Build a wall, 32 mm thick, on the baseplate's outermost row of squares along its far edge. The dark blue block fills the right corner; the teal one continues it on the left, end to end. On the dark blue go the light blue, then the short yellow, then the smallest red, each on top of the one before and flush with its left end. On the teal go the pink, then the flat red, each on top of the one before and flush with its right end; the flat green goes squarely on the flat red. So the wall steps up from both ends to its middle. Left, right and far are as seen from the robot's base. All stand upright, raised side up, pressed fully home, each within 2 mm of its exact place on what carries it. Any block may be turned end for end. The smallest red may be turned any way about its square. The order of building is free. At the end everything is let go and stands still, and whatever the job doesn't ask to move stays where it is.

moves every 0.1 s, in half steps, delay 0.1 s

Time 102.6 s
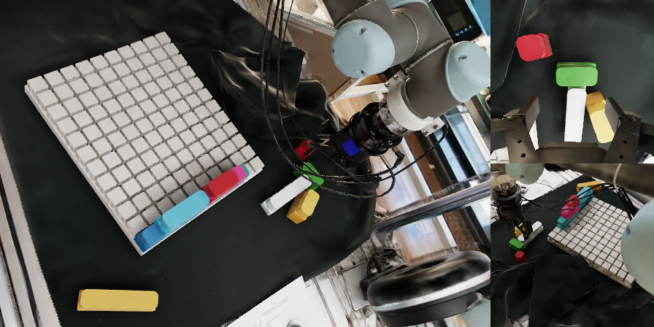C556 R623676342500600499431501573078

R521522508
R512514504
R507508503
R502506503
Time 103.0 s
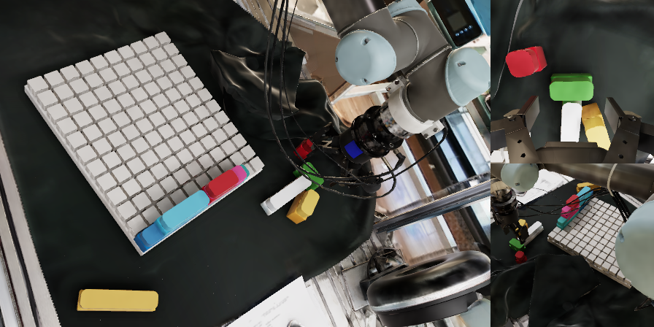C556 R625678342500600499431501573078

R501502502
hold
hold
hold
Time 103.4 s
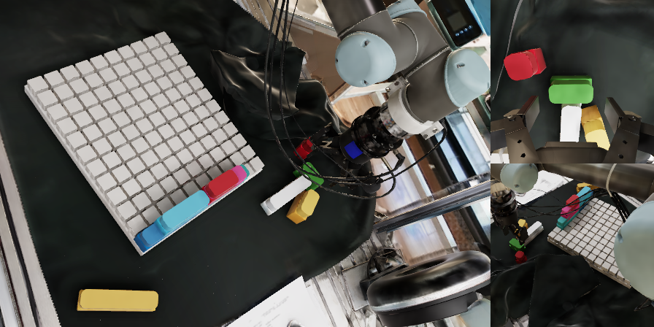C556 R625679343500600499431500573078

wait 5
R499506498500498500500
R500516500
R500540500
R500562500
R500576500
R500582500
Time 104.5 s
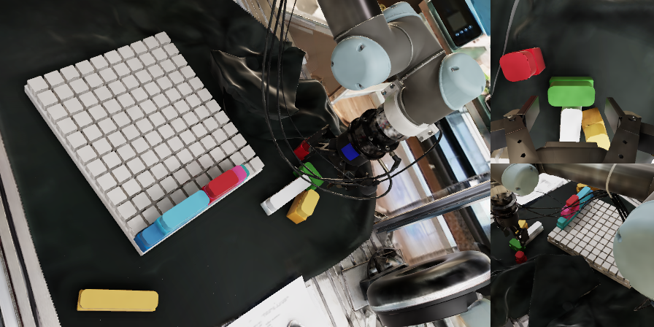C556 R625683343500600499431501572078

R500568500
R499554503
R499538503
R499526503
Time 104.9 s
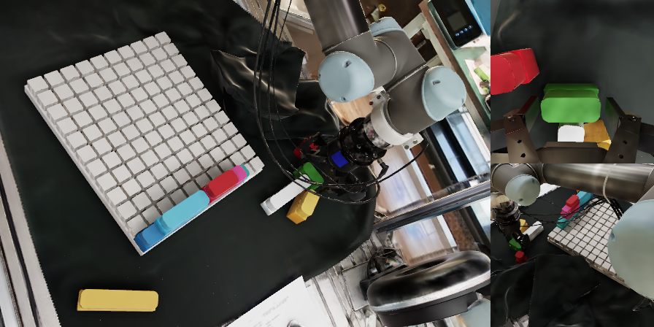C556 R625691343500600499431501572078

R501518502
R501512502
R501508502
R501506502
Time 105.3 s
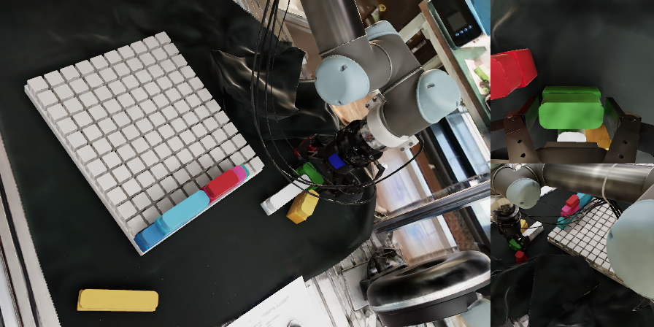C556 R625692343500600499431501572078

R498506501
R498504501
R500504500
hold
hold
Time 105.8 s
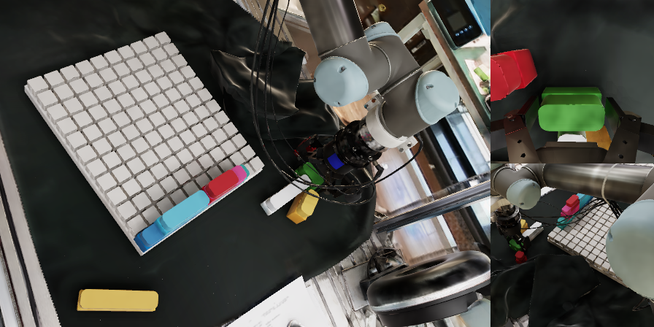C556 R625693343500600499431500572078

hold
hold
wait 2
R500498500500498500460
R500498500500500500460
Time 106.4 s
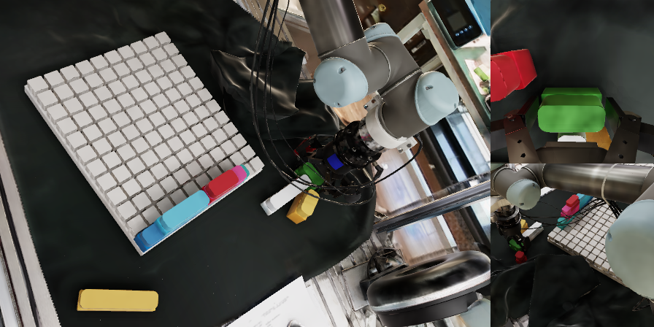C556 R625693343500600499431500572078

R500498500500500500460
hold
R499498503500500500460
R499498503500500500460
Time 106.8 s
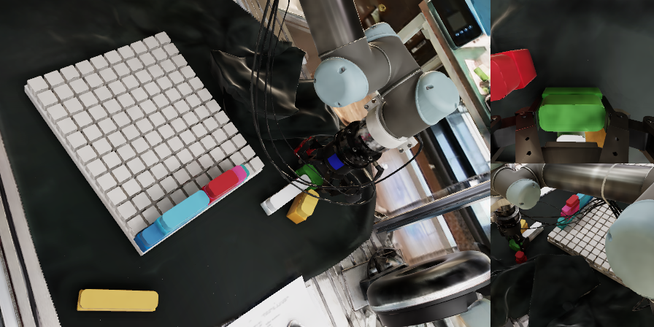C556 R625692343500600499431500572063

R500490500500500500460
R500480500
R500462500
R502444499
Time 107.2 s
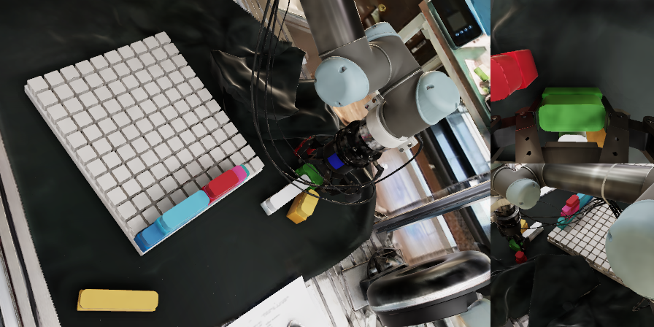C556 R625691343500600500431500572063

R500446500
R500452500
R500466500
R502476499
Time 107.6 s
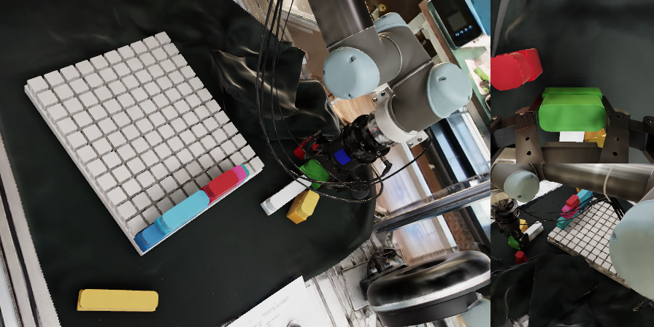C556 R625686343500600500431500572063

R502486499
R501490497
R501494497
R501494497
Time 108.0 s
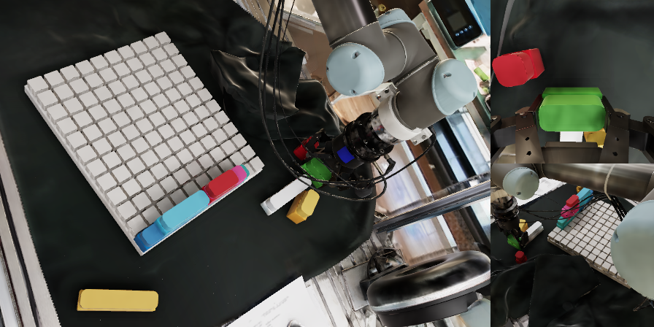C556 R625684343500600500431500572063

R501496497
hold
hold
hold
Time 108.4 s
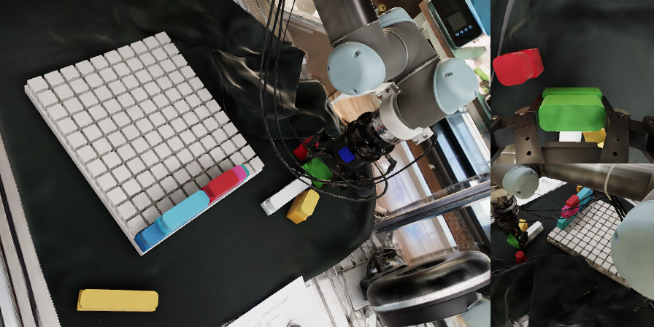C556 R625684343500600499431500572063

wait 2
R498490501500502500490
R496478500
R476450492500518500490
R457426485500532500490
R419406469500558500490
R387394456500582500490
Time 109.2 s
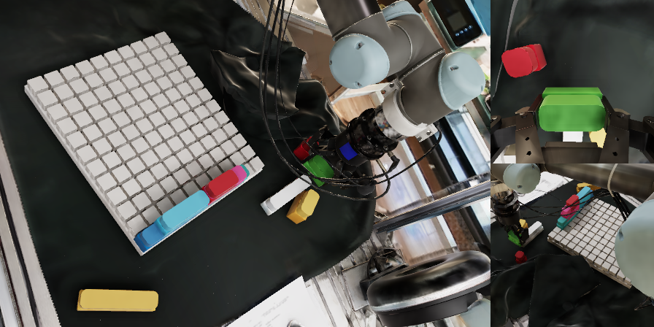C556 R622677341500600499437501578063

R357394444500602500490
R337398438500616500490
R325410434500626500490
R318420431500632500490
